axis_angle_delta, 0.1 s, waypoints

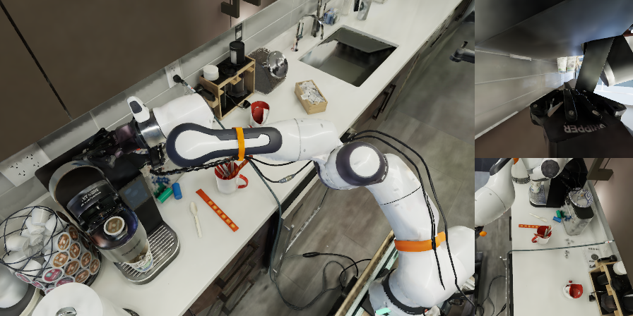R 787 472 418, 41 89 -20, -90 43 3, 0. Camera 187 525 999, 43 -44 -79, -72 -69 -1

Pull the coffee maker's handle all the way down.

position: -3.9 -0.7 1.7; rotation: 0.12 -0.47 0.87 3.9; gripper: 0.0
